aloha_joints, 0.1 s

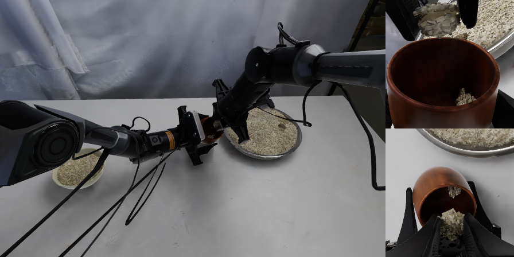R joints 24 119 -91 13 42 81, 453 -72 118, 35 30 -89, -83 -33 -44, 20. L joints -24 143 -82 44 -42 14, 492 -50 56, 55 -78 -30, -73 -27 -63, 75. Camera 17 -12 495, 74 1 -67, 0 -100 -2
[-0.427, 2.502, -1.427, 0.765, -0.729, 0.238, 0.75, 0.426, 2.083, -1.587, 0.222, 0.725, 1.407, 0.20]

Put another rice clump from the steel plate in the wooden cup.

[-0.427, 2.502, -1.427, 0.765, -0.729, 0.238, 0.60, 0.440, 2.155, -1.614, 0.253, 0.663, 1.375, 0.14]
